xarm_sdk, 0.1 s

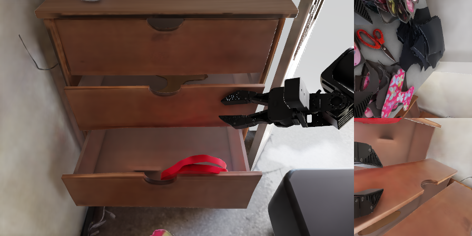R 386 -270 -58, 80 -40 -45, -17 -87 47, 39. L 371 436 200, 73 -34 -59, -42 -91 0, 108. Camera 518 222 409, 0 -70 -71, -100 0 1
right.set_servo_cartesian([385.6, -269.9, -57.8, 133.9, -49.4, 26.9])
right.set_gripper_position(304)
left.set_servo_cartesian([370.5, 436.3, 199.5, 179.6, -53.6, -24.2])
left.set_gripper_position(850)

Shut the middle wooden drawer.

right.set_servo_cartesian([385.2, -316.3, -57.6, 136.0, -51.1, 17.6])
right.set_gripper_position(312)
